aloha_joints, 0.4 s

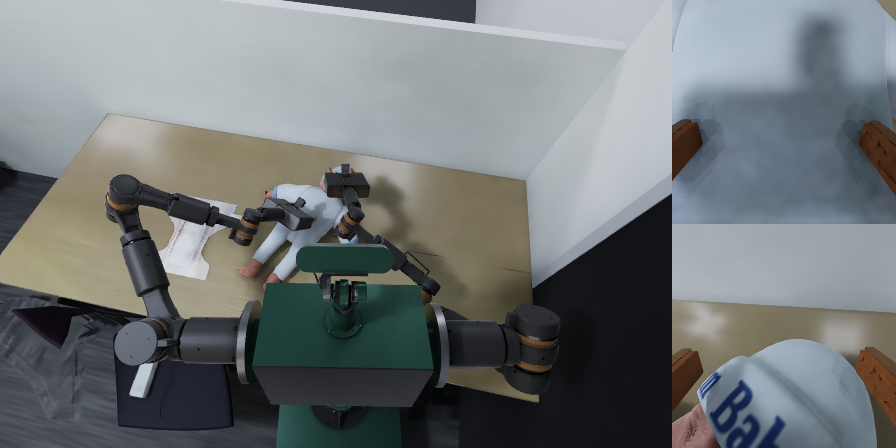R joints 146 -119 44 57 -32 -59 -118, 647 4 128, 90 17 -41, 12 -98 -16, 72. L joints -29 64 38 -122 -39 41 -90, 478 130 107, 49 -41 -77, -59 -80 5, 72. Camera -148 8 1141, 49 1 -87, 1 -100 0
[-0.512, 1.116, 0.657, -2.134, -0.678, 0.715, -1.577, 1.00, 2.555, -2.080, 0.768, 0.992, -0.558, -1.036, -2.065, 1.00]

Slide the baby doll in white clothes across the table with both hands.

[-0.467, 1.117, 0.660, -2.119, -0.629, 0.722, -1.594, 1.00, 2.535, -2.072, 0.758, 0.971, -0.578, -1.002, -2.037, 1.00]
